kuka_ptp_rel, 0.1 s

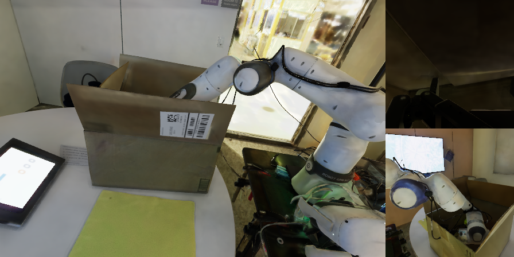R joints -27 75 7 -70 17 61 -62, 388 -49 111, -76 65 -6, 10 21 97, 87. Camera 467 527 628, 1 -86 -52, -98 -10 15

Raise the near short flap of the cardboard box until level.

PTP_REL {A1 -0.01, A2 -0.41, A3 0.04, A4 -0.48, A5 -0.02, A6 0.10, A7 0.02}
